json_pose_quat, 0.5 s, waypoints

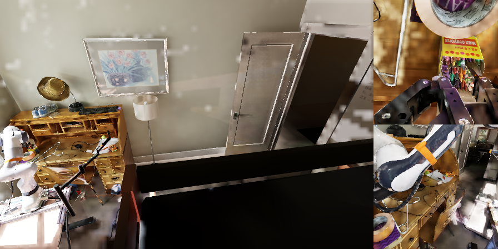R 754 240 142, 39 -15 -91, 26 96 -5, 24. Camera -1436 -919 1466, 79 -31 -53, -37 -93 0
{"arm": {"position": [0.754, 0.240, 0.142], "rotation": [0.210, 0.124, 0.969, -0.051], "gripper": 0.024}}

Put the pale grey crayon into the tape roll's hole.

{"arm": {"position": [0.782, 0.251, 0.130], "rotation": [0.190, 0.134, 0.972, -0.027]}}
